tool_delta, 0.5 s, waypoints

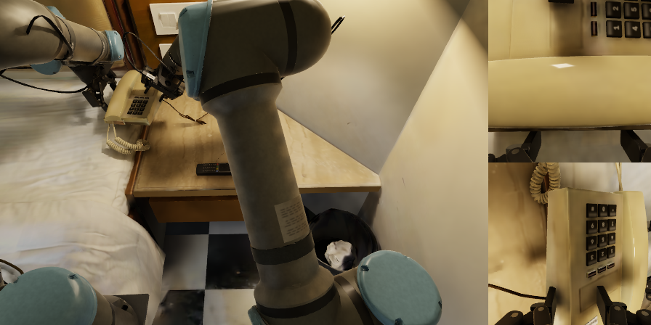R -310 629 831, -60 77 21, -78 -62 5, 48. L -458 662 836, 25 97 5, -13 9 -99, 87. Camera 762, -1 76 64, 100 2 0

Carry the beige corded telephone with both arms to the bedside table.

R494436445498498502490 L585494521499499504501
